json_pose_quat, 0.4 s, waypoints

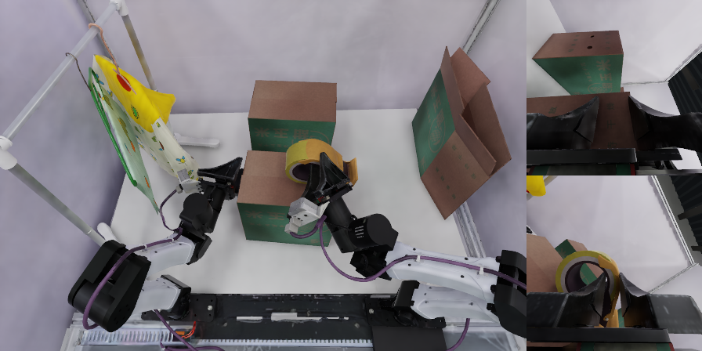R 253 -57 368, 79 48 39, -4 -59 81, 25. L 336 144 222, 98 -22 4, -5 -1 100, 54. Camera -147 24 953, 53 5 -85, 3 -100 -5
{"right": {"position": [0.253, -0.057, 0.368], "rotation": [0.216, 0.383, 0.400, 0.804], "gripper": 0.025}, "left": {"position": [0.336, 0.144, 0.222], "rotation": [0.558, 0.544, 0.427, 0.459], "gripper": 0.054}}

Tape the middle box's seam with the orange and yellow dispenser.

{"right": {"position": [0.257, -0.056, 0.341], "rotation": [0.208, 0.413, 0.412, 0.785], "gripper": 0.000}, "left": {"position": [0.346, 0.139, 0.223], "rotation": [0.569, 0.476, 0.425, 0.518], "gripper": 0.055}}
